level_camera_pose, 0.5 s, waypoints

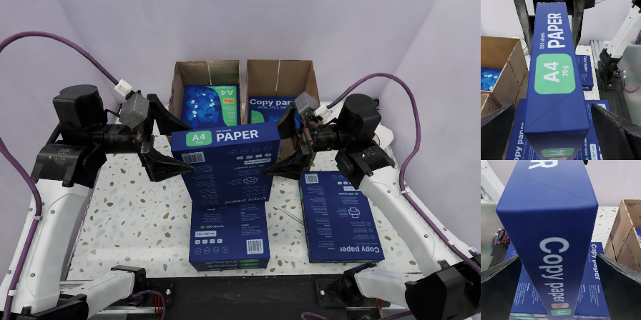R 46 487 326, -100 1 -10, -9 2 100, 86. L -112 439 309, 99 9 9, 9 -1 -100, 87. Camera 851, -1 84 54, 100 2 0
R511622332400501490491502600086 L472610327599509509509499400087

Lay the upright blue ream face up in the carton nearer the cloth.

R508614330402514489489502599083 L475613327598515511511499401083
